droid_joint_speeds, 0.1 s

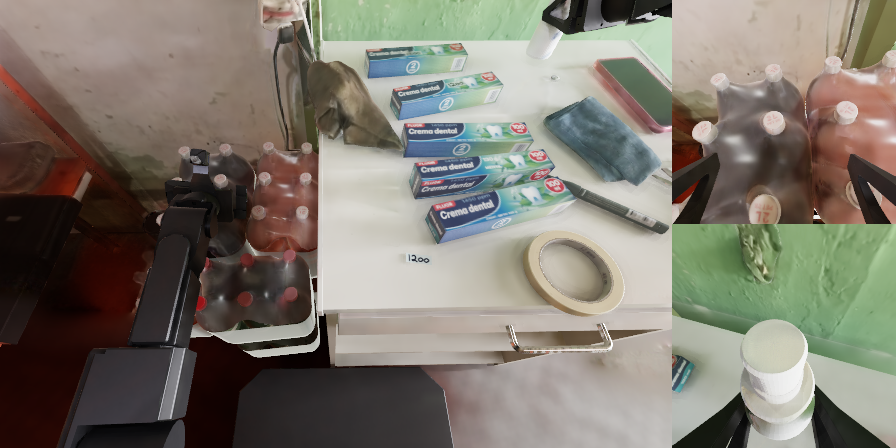R joints -84 52 96 -68 -89 0 23, 770 -357 94, 80 23 -55, 29 -96 2, 41. L joints 6 -9 0 86 0 0 -34, 609 272 -172, 84 9 -53, 1 -99 -15, 99. Torso joints 80. Base. Camera 218 25 341, 51 -1 -86, -1 -100 1

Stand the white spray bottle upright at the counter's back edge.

[0.00, -0.24, 0.00, 1.13, 0.00, 0.88, -0.04, 0.69, 0.00, 0.00, 0.00, 0.00, 0.00, 0.00, 0.00, 0.01, 0.000, 0.000, 0.000, 0.00]
